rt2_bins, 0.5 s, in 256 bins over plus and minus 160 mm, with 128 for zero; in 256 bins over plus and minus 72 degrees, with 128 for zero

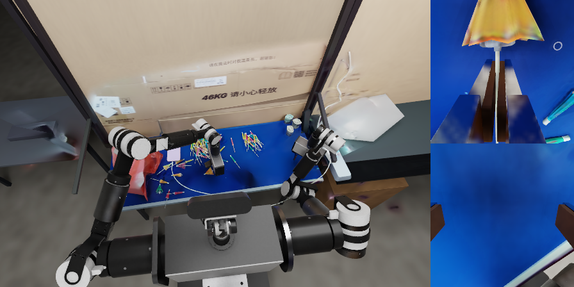R 407 -469 51, 2 -2 -100, -70 -72 0, 74. L 416 -23 49, 0 0 -100, 99 17 0, 2. Camera -160 13 1218, 53 -3 -85, -11 -99 -3

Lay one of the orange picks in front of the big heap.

0 128 128 128 128 128 128 0 128 128 107 128 128 128 255
